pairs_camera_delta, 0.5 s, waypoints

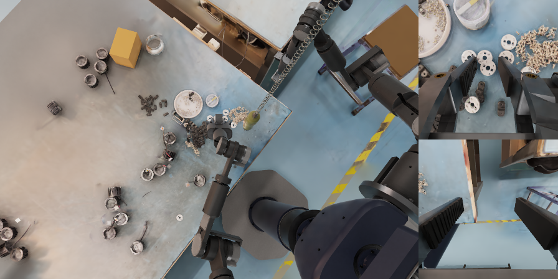R 288 -256 1312, 4 17 99, 66 -74 10, 74. L 34 -76 1383, -2 -29 96, 100 1 2, 34. Camera 1376, 1 -14 -99

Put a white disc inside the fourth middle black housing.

R: position x=+1 y=-2 z=+0 | L: position x=+0 y=-1 z=-2 rotation rx=+0.1 ry=+0.2 rz=+0.0 grip=-11
